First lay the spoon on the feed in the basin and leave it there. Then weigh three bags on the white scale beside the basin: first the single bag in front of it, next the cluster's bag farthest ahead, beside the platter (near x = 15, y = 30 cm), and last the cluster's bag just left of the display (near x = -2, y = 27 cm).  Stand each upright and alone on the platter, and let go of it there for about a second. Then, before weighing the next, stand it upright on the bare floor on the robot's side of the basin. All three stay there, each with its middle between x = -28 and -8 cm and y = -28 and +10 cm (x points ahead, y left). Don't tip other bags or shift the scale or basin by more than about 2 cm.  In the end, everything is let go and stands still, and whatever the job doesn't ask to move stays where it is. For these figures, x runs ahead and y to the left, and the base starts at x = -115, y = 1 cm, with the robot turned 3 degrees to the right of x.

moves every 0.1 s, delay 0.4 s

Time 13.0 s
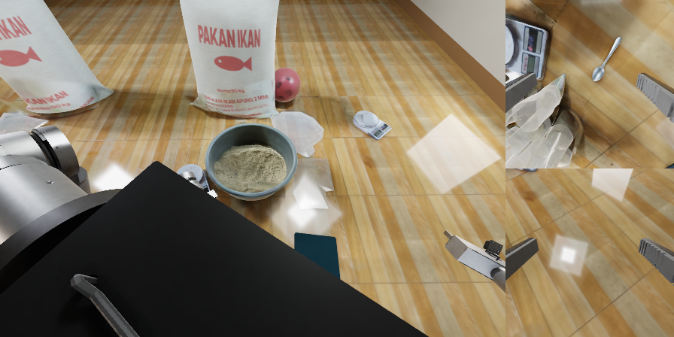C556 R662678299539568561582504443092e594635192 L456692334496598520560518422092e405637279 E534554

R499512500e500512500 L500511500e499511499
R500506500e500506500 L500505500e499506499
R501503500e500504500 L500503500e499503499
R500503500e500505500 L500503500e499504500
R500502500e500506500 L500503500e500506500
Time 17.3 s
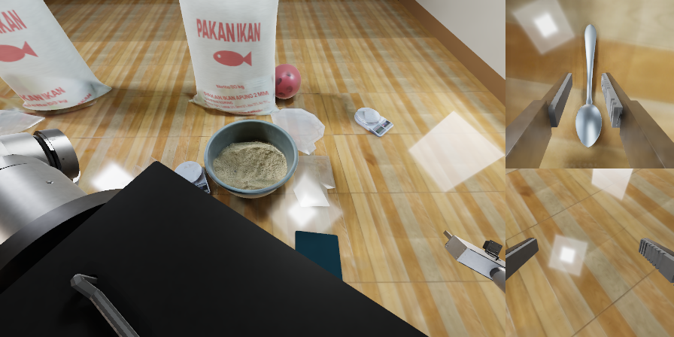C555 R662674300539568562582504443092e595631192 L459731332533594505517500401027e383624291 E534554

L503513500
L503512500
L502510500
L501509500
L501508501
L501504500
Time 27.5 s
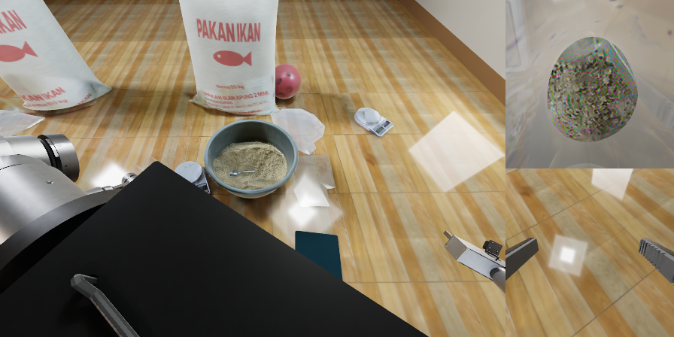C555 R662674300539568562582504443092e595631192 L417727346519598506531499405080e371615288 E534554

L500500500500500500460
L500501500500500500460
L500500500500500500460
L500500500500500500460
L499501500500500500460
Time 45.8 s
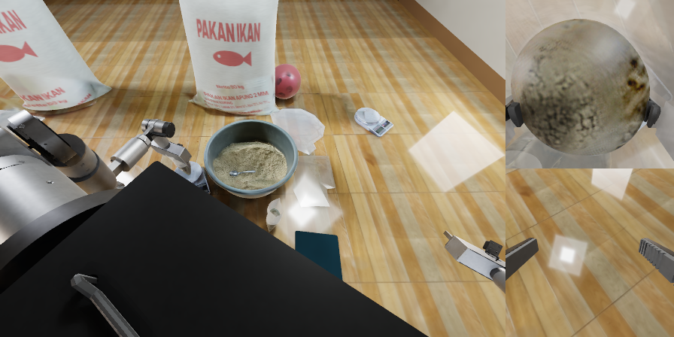C555 R662674300539568562582504443092e595631192 L416713403509598519591500458063e402624319 E534554

L500500500500500500518
L500500500500500500505
hold
hold
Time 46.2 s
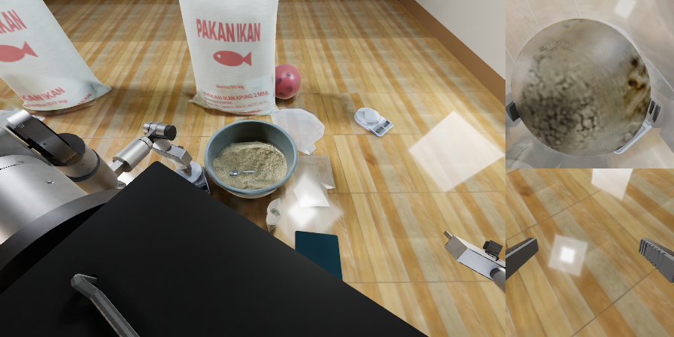C555 R662674300539568562582504443092e595631192 L416716403509598519591500458074e403624320 E534554

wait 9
L500501500500500500460
L500501500500500500460
L500500500500500500460
L500500500500500500460
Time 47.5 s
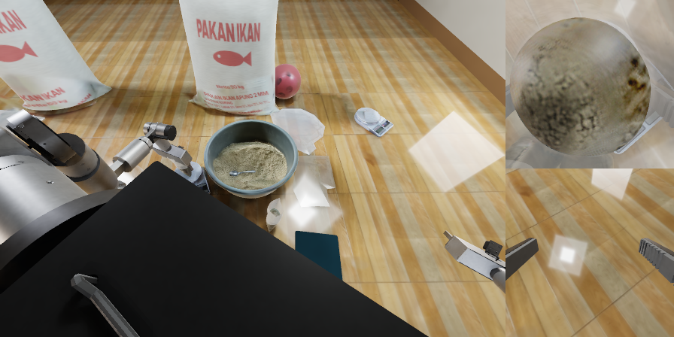C555 R662674300539568562582504443092e595631192 L416716403509598519591500457086e403624320 E534554

L500500500500500500460
L500500500500500500460
L501501500500500500460
L500489499
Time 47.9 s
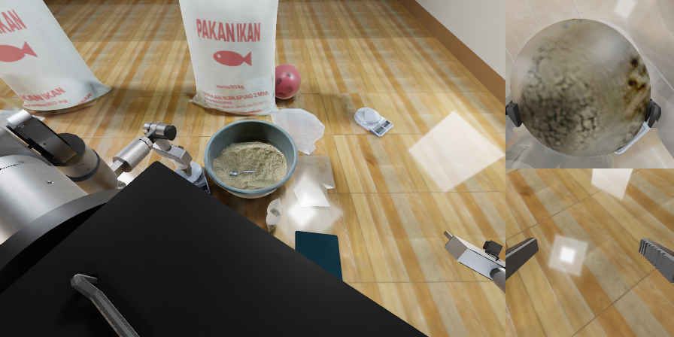C555 R662674300539568562582504443092e595631192 L416716403509598519591500457064e403624320 E534554

L500477499
L506480480
L513486460500501500490
L517495446499503500490
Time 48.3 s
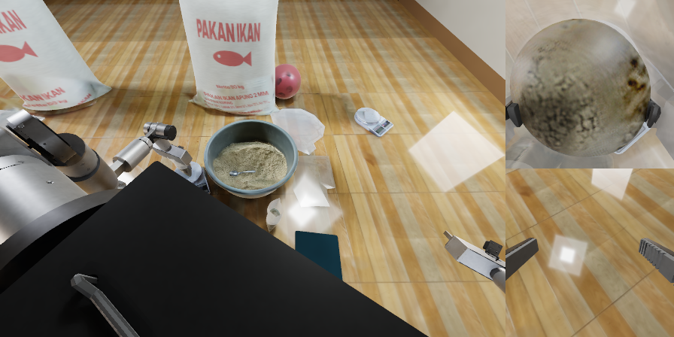C555 R662674300539568562582504443092e595631192 L416716403509598519590500457064e403624320 E534554

L519502440499503500490
L523503440499502500490
L526504441499503500490
L531505444
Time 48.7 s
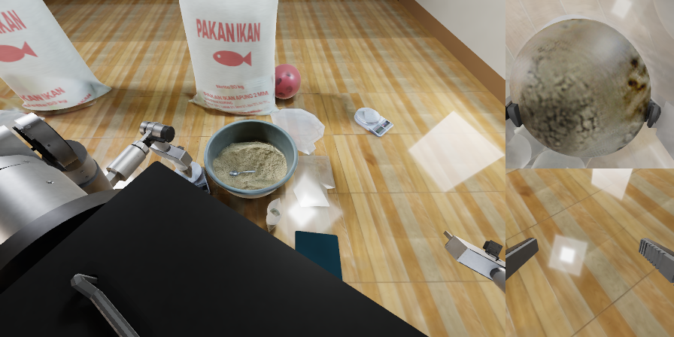C555 R662674300539568562582504443092e595631192 L420707396510598519590500456064e401626311 E534554

L536505447500502500490
L542506452500503500490
L545507456500503500490
L550506463500503500490
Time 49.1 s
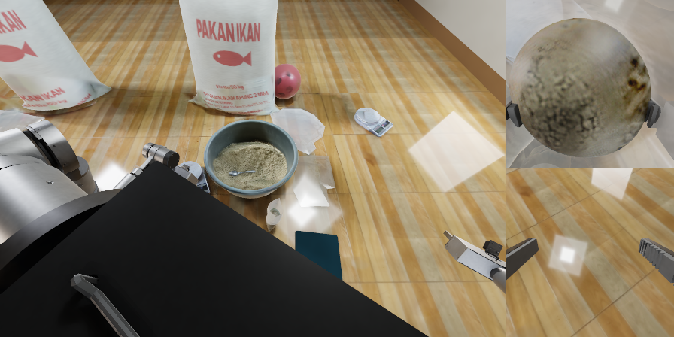C555 R662674300539568562582504443092e595631192 L429708371510598518588499452064e402631289 E534554

L554506468
L558505479500502500490
L561505487500503500490
L563504495500503500490
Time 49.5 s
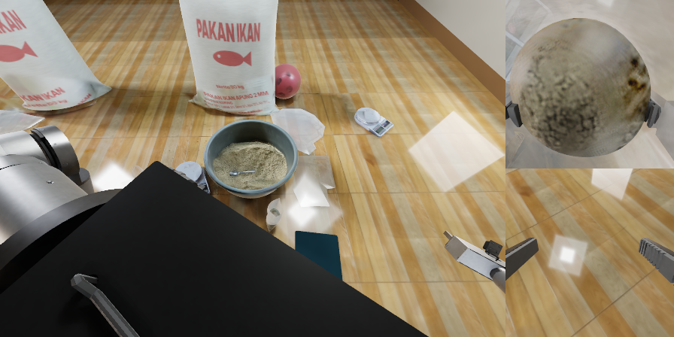C555 R662674300539568562582504443092e595631192 L450711347510598517586500449063e413632270 E534554

L564504500500503500490
L555509502500503500490
L545515502
L524517502
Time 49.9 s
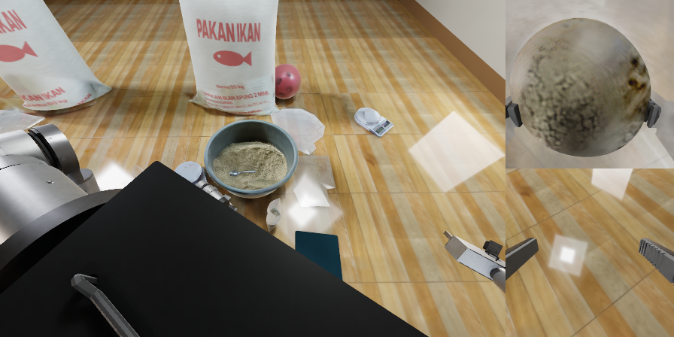C555 R662674300539568562582504443092e595631192 L475713339511598516584500446063e428632267 E534554

L506518501
L500511500
L500502500
hold
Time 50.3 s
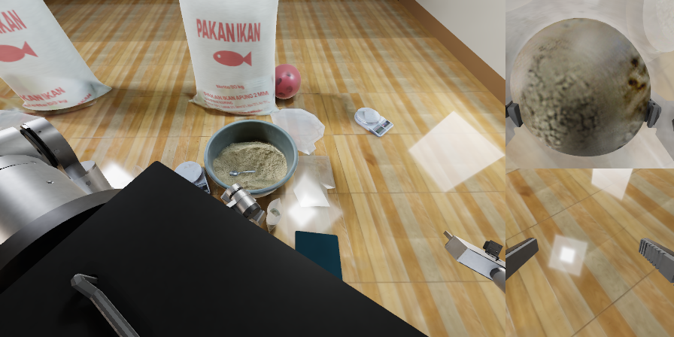C555 R662674300539568562582504443092e595631192 L495718339511598516582500443063e441631273 E534554

hold
hold
L500506501
L500513500
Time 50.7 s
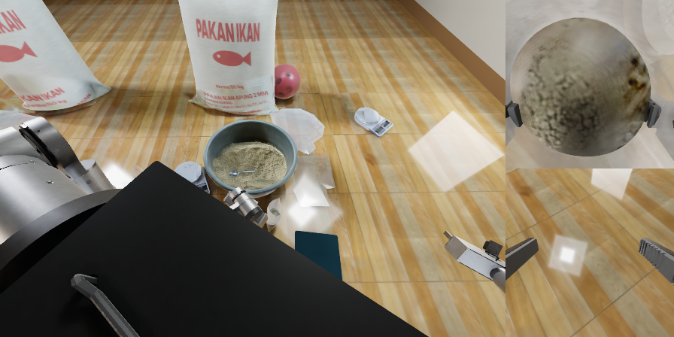C555 R662674300539568562582504443092e595631192 L497722339511598516582500443063e442631275 E534554

L500512500
L500509500
L500504501500501499522
L500501500500501500522
L499501500500500500517
hold
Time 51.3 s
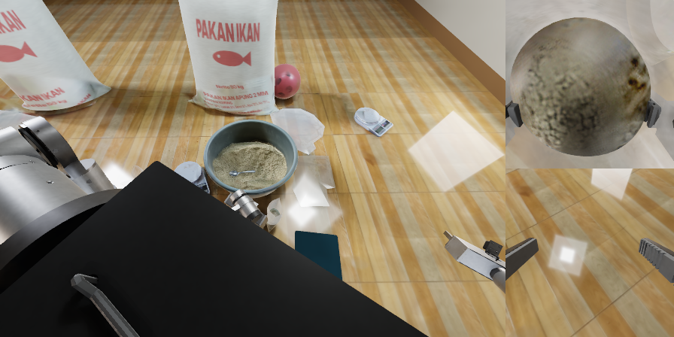C555 R662674300539568562582504443092e595631192 L497726339511598516582500443063e442632276 E534554

hold
hold
hold
hold
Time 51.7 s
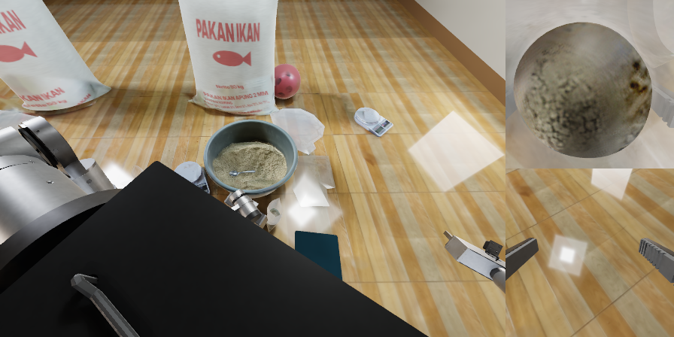C555 R662674300539568562582504443092e595631192 L497726339512598516582499442084e441632276 E534554

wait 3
L500490500
L500479500
L500465499
L500454499
L500450499
L499448500
L484454504500496500492
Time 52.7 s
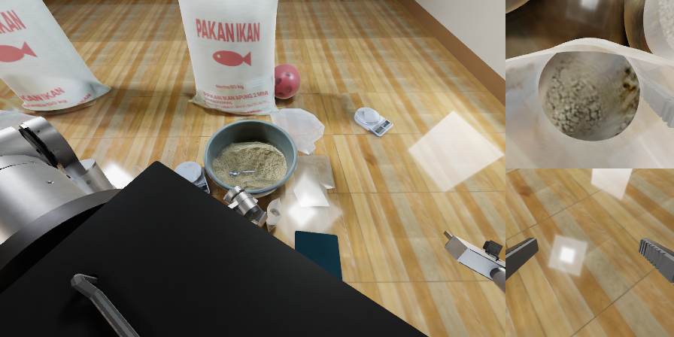C555 R662674300539568562582504443092e595631192 L497720340513598517582499443084e441632275 E534554

L470461508500493500492
L455479512500491500500
L445495516500488500500
L442500516500487501500
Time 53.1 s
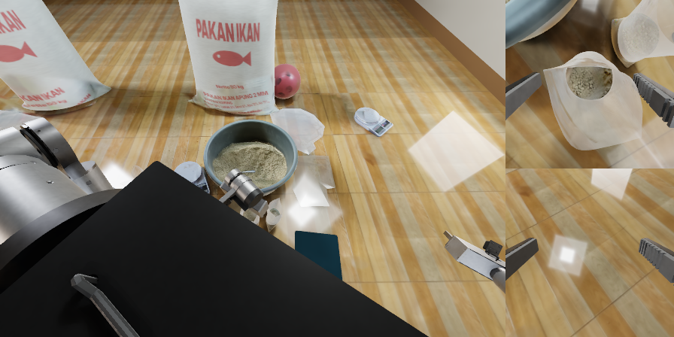C555 R662674300539568562582504443092e595631192 L496698341513598517582499443082e443631272 E534554

L442500516500488500500
L442500516500488500500
L442500516500488500500
L442501516500488500500
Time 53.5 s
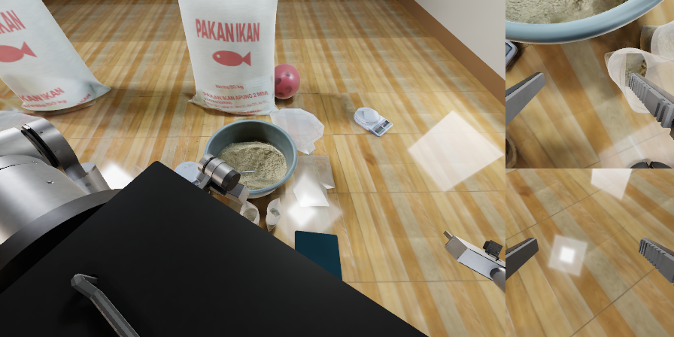C555 R662674300539568562582504443092e595631192 L476690347510598519590499457078e438631271 E534554

L442500517500488500500
L442500517500488500500
L442500517500488500500
L442500517500488500500
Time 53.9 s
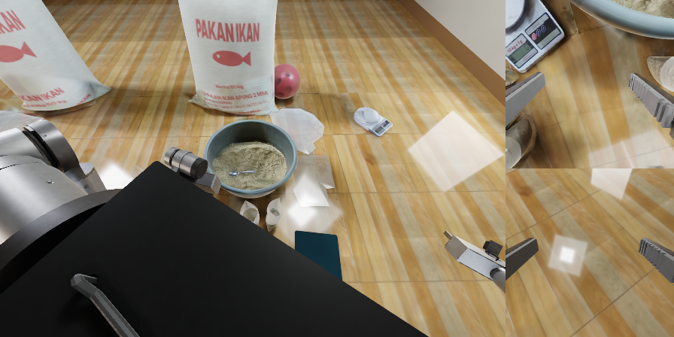C555 R662674300539568562582504443092e595631192 L450690353506598520597499475077e428633273 E534554

L442499517500488501500
L443499517500487501500e481498515
L443500517501487500500
L452513514501490500500
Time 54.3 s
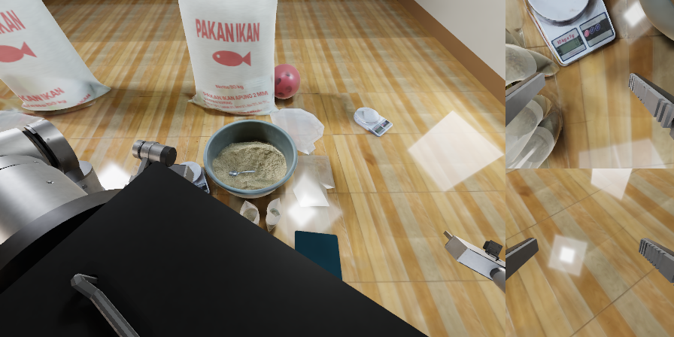C555 R662674300539568562582504443092e595631192 L424690360502598520600499493077e418633277 E534554

L462526511500492500500
L480535506500496500500
L495540502
L500531500
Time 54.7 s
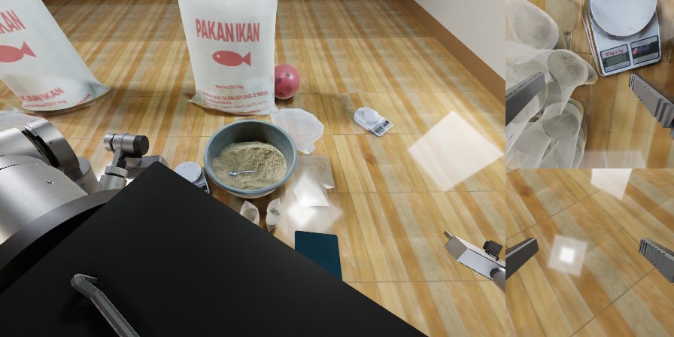C555 R662674300539568562582504443092e595631192 L399691367497598520599500512077e409632283 E534554

L500520500
L499510500
L500502499
hold
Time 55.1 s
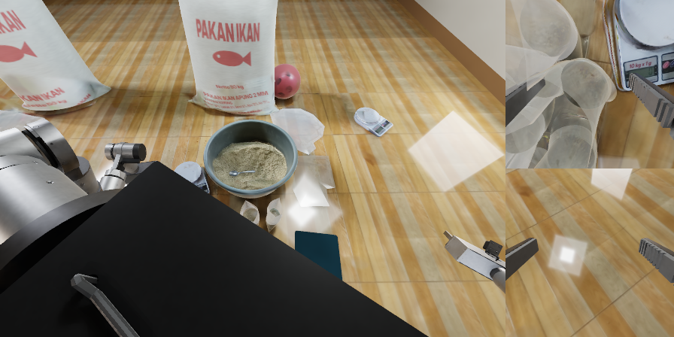C555 R662674300539568562582504443092e595631192 L392704370497598521598500517077e407632284 E534554

hold
hold
L500502500500496500500
L500503499500491500500
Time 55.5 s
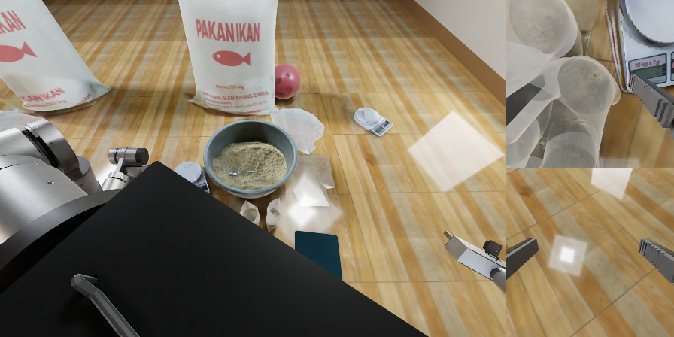C555 R662674300539568562582504443092e595631192 L391709369497598520598500517077e408632284 E534554

L500503498500488500500
L500503498500487500500
L500503498500487500500
L500504498500487500500
L500504498500486500500
L500504497500486500500
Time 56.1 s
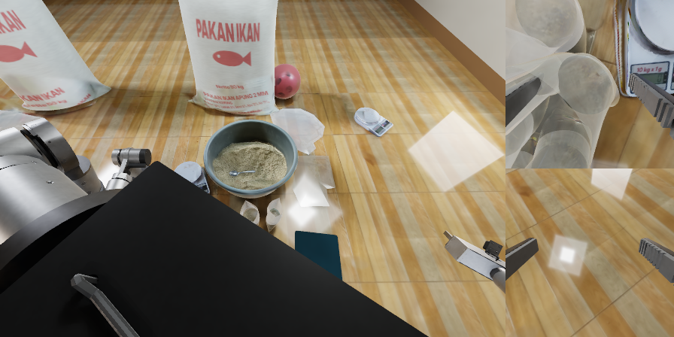C555 R662674300539568562582504443092e595631192 L391710369493598520595500531077e411632284 E534554

L500503498500487500500
L500503498500487500500
L500504498500487500500
L501504498500486500500
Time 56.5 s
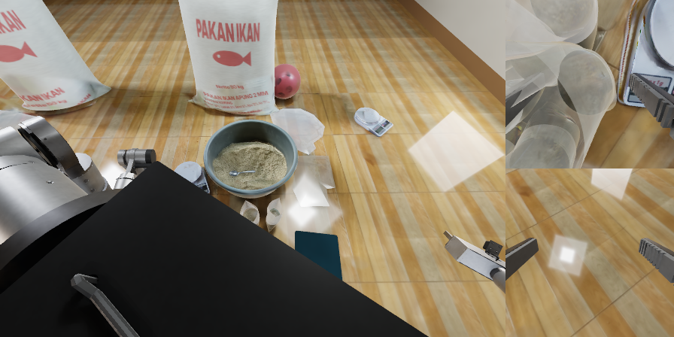C555 R662674300539568562582504443092e595631192 L391712368490598518588500548077e417633285 E534554

L501506498500489500500
L500509499500492500500
L500513500500496500500
L501517500
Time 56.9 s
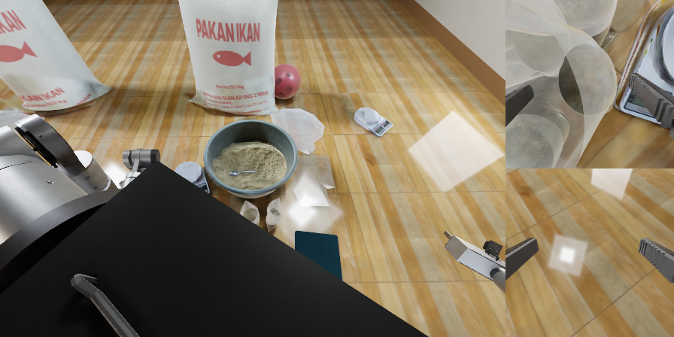C555 R662674300539568562582504443092e595631192 L391713366486598515574500567077e423633287 E534554

L500519499
L499519500
L499517500
L500514500
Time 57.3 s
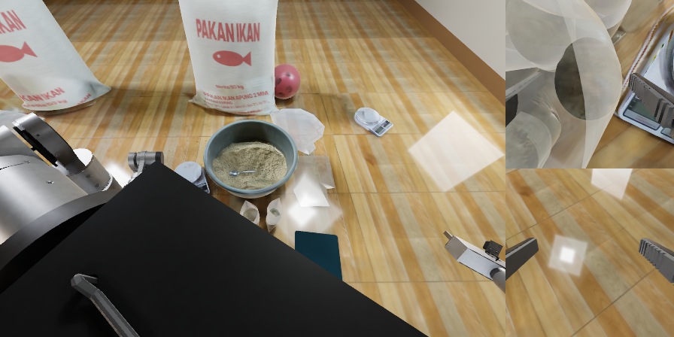C555 R662674300539568562582504443092e595631192 L391718366485598513567500574077e426633289 E534554

L500508501
hold
hold
hold
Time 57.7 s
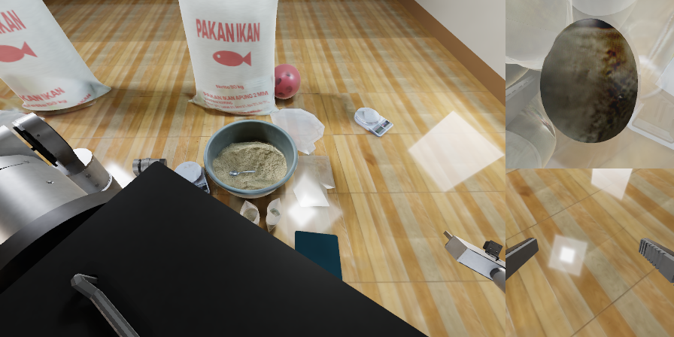C555 R662674300539568562582504443092e595631192 L391726365485598513567501574077e425633290 E534554

hold
L500500500500500500460
L500500500500500500460
L500500500500500500460
L500500500500500500460
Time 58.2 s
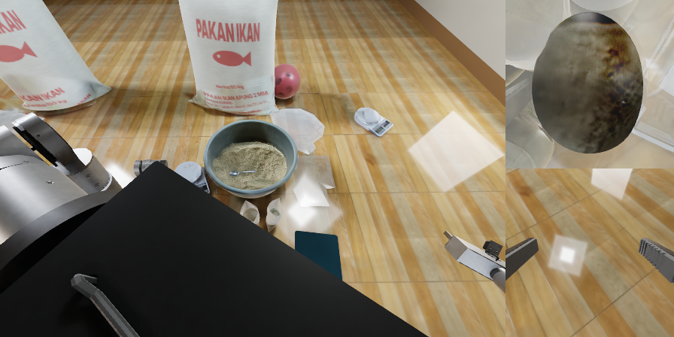C555 R662674300539568562582504443092e595631192 L391728365485598513567501574077e425633290 E534554

L500500500500500500460
L500500499500500500460
L500500500500500500460
L501489500
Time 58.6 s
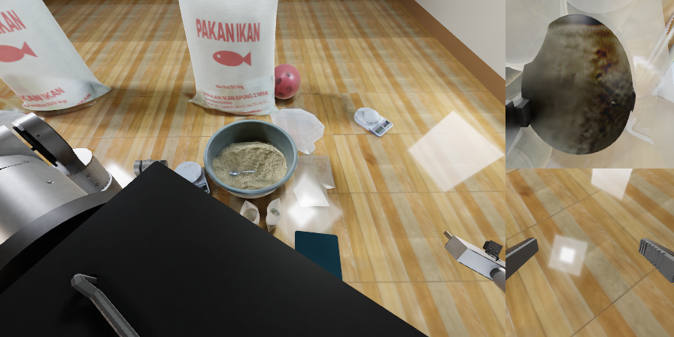C555 R662674300539568562582504443092e595631192 L391727366485598514567500574056e425633290 E534554

L501477500
L502466500
L503458500
L503456502
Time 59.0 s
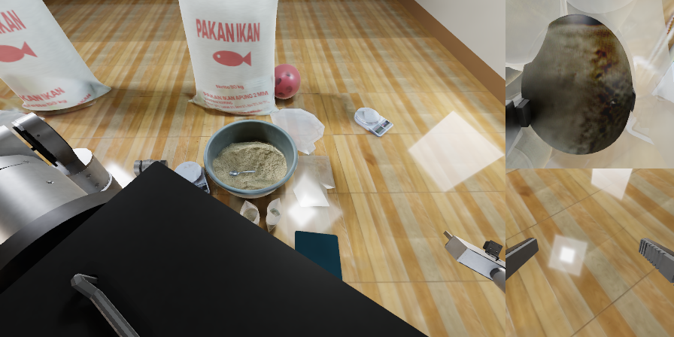C555 R662674300539568562582504443092e595631192 L391727366485598514567500574056e425633290 E534554

L504456503
L514471520501510500490
L523486537501520500490
L529494548500524500490
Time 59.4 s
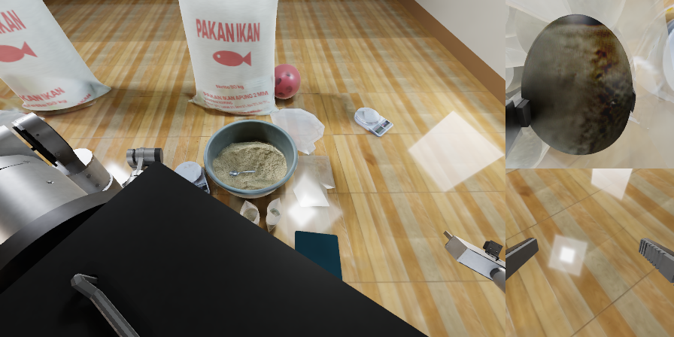C555 R662674300539568562582504443092e595631192 L391713366484598514567500574056e427633289 E534554

L532498554500526500490
L533499555500527500490
L533499555500527500490
L523515539501519500490
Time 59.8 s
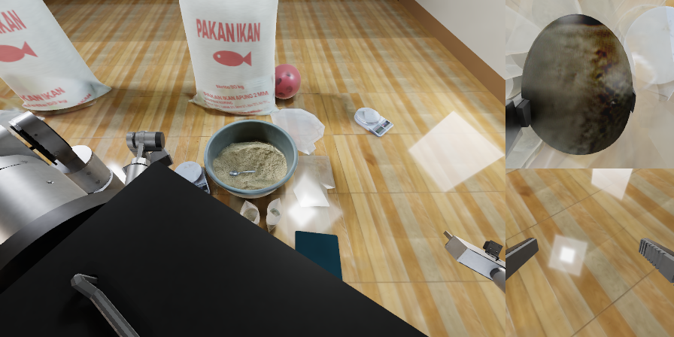C555 R662674300539568562582504443092e595631192 L398701373487598515577500563056e426633294 E534554

L512530523501510500490
L505528509500504500490
L501521501
L500511501
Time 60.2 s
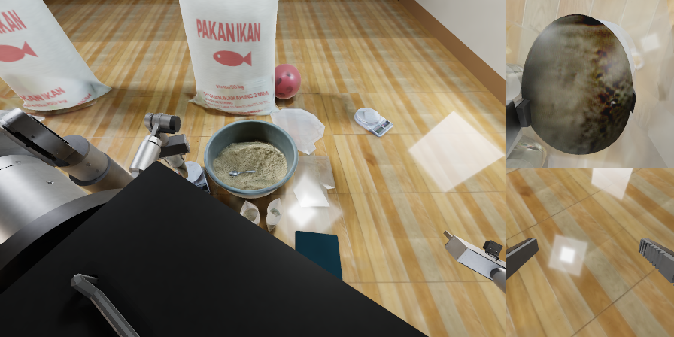C555 R662674300539568562582504443092e595631192 L414702400495598520597500524056e421629313 E534554

L500502500
hold
hold
hold
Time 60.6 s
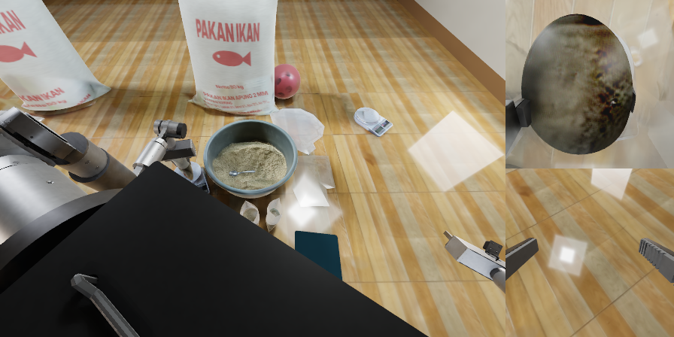C555 R662674300539568562582504443092e595631192 L416713402497598520598500517056e420628317 E534554

hold
L500507500
L500513500
L500511500
L500508500
L500504501500500500524
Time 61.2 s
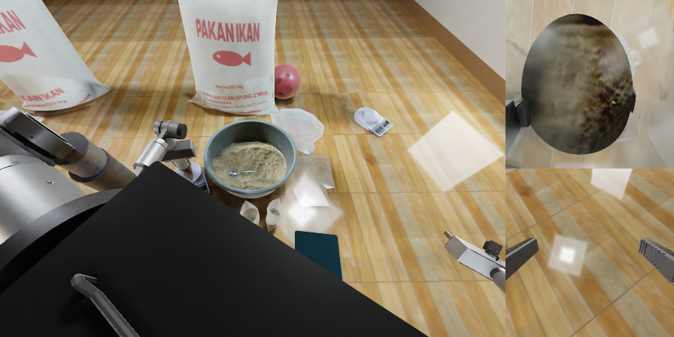C555 R662674300539568562582504443092e595631192 L416713403497598520598500517055e420627317 E534554

L500501501500500500524
L499501500500500500519
L500500500500500500506
hold
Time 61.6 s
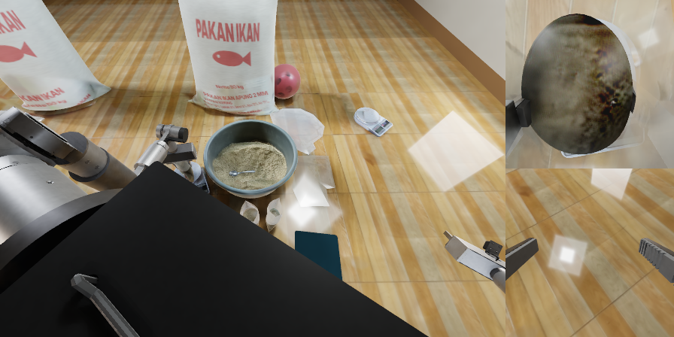C555 R662674300539568562582504443092e595631192 L416717403497598520598500517055e420627317 E534554

hold
hold
hold
hold
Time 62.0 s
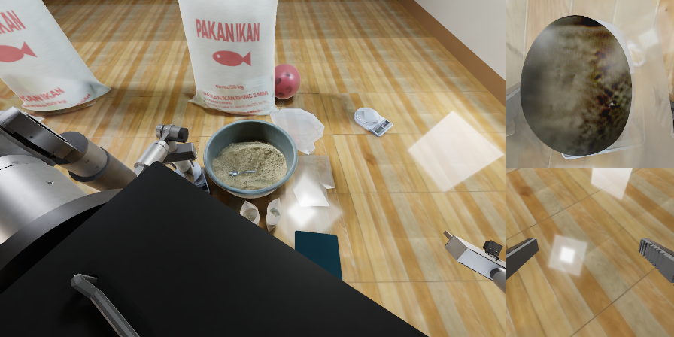C555 R662674300539568562582504443092e595631192 L416717403497598520598500517078e420627318 E534554

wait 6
L500500500500500500460
L500500500500500500460
L500500500500500500460
L500500500500500500460
L500501500500500500460
L500500500500500500460
L500500500500500500460
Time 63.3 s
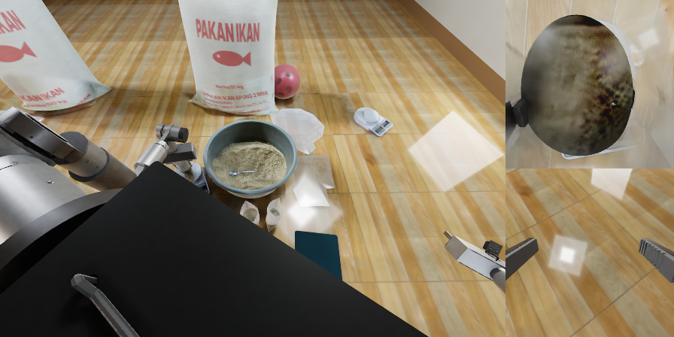C555 R662674300539568562582504443092e595631192 L416717403497598520598500517059e420627318 E534554

L500490500
L500480499
L505481483500504500490
L509484467500507500490
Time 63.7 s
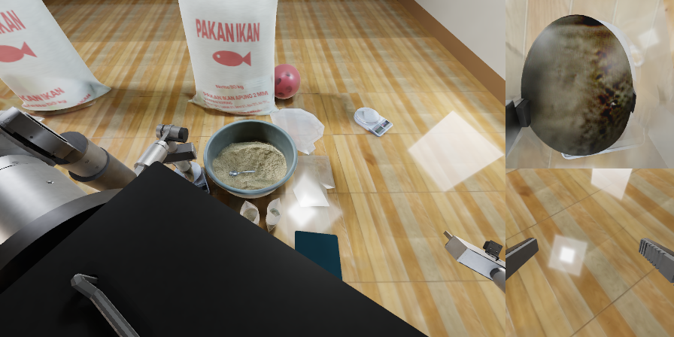C555 R662674300539568562582504443092e595631192 L416717403497598520598500517056e420627317 E534554

L513493451499508500490
L515501443499510500490
L520504443499511500490
L523505444500511500490
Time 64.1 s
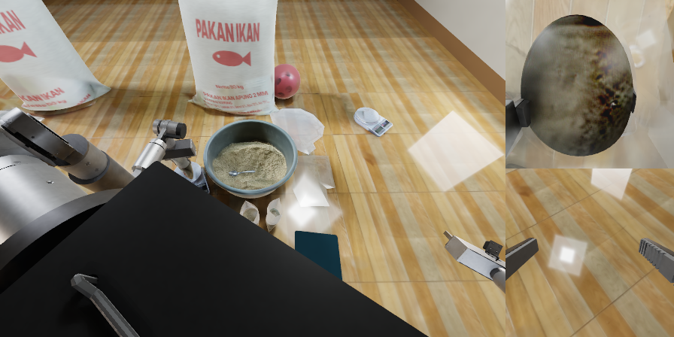C555 R662674300539568562582504443092e595631192 L417709400498598522599499513056e420629312 E534554

L527506446500511500490
L531507449499510500490
L536508453499510500490
L540508457500511500490
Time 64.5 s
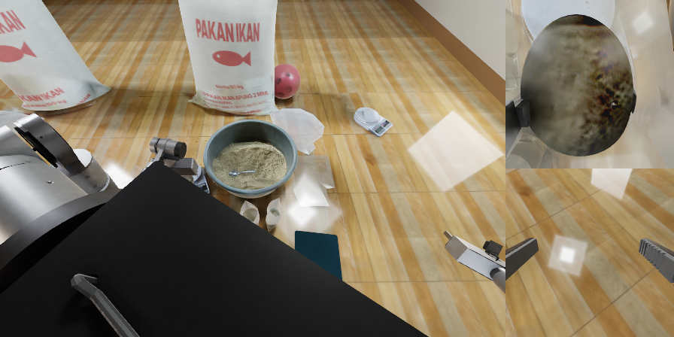C555 R662674300539568562582504443092e595631192 L425708376501598521600500498056e421633290 E534554

L545507463500511500490
L549506468500511500490
L552506474500511500490e515496487
L554506478499511500490e516497493
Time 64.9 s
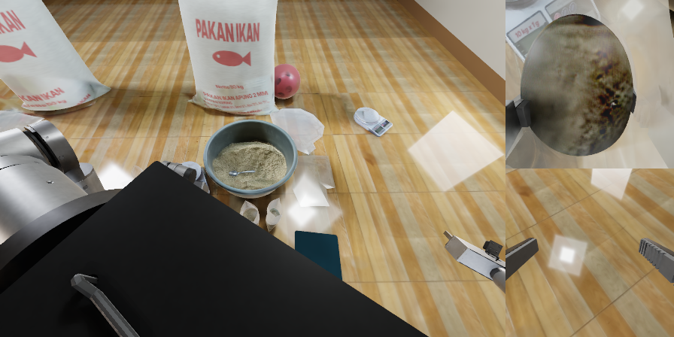C555 R662674300539568562582504443092e595631192 L440711355504598520598500482056e425632271 E534554

L544512485500509500490
L534518489500506500490
L517519494500503500490
L504517499
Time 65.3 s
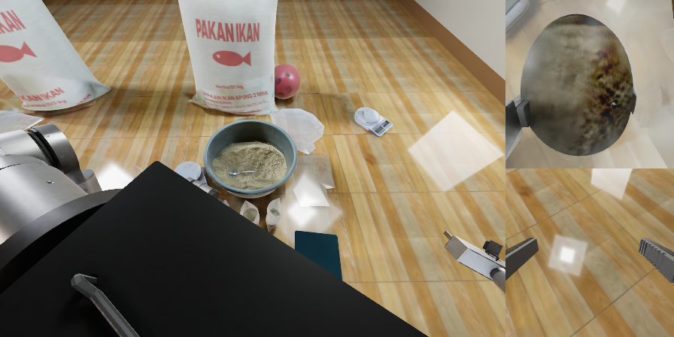C555 R662674300539568562582504443092e595631192 L461714342507598519594500465055e432630262 E534554

L501509500
L500502500
hold
hold
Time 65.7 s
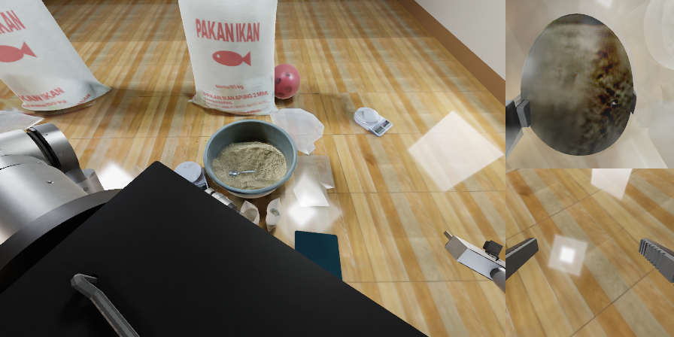C555 R662674300539568562582504443092e595631192 L474720338509598518591499458055e436629262 E534554

hold
L500507501
L500513501
L500511500
L500508500
L500505500500500500522
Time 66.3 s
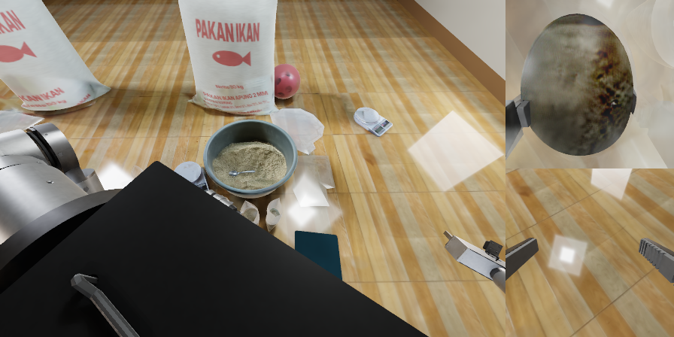C555 R662674300539568562582504443092e595631192 L474723338509598518591500458055e436629262 E534554

L500501500500500500522
L500500500500500500517
hold
hold
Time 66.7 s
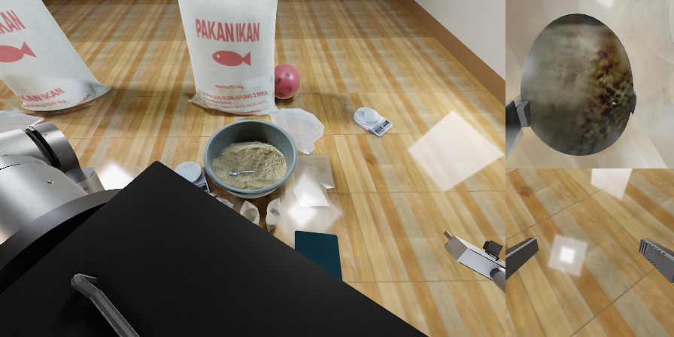C555 R662674300539568562582504443092e595631192 L474727338509598518591500458057e436630263 E534554

hold
hold
hold
hold
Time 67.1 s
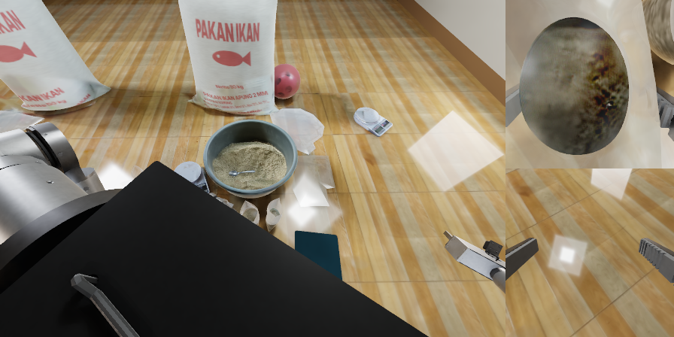C555 R662674300539568562582504443092e595631192 L474727338509598518591500458076e436630263 E534554

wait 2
L500491500
L500482500
L500471500
L500461499
L500456499
L500453499
L501452499
L501453500
